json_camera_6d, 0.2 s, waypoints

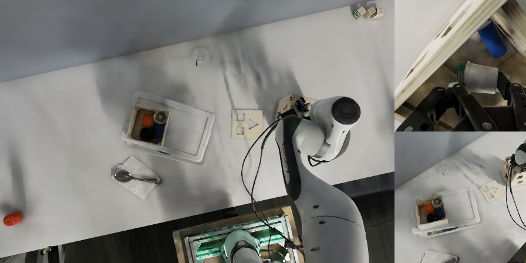R 422 -64 877, 16 -4 99, -52 -85 5, 49. Camera 963, -1 -4 -100
{"arm": {"position": [0.422, -0.064, 0.877], "rotation": [-0.840, 0.519, 0.157, -0.519, -0.854, 0.046], "gripper": 0.049}}

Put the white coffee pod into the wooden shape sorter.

{"arm": {"position": [0.425, -0.062, 0.891], "rotation": [-0.839, 0.523, 0.149, -0.523, -0.851, 0.038], "gripper": 0.009}}
